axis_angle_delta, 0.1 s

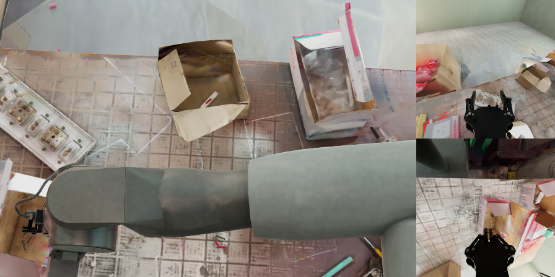R 275 205 94, 5 35 -94, 1 94 35, 4. L 471 333 212, 80 -23 -56, -26 -96 2, 70. Camera 149 -22 949, 31 3 -95, 9 -100 0

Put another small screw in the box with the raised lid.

right position: 0.0 2.5 -0.6; rotation: 0.55 0.33 -0.77 6.3; gripper: 0.0
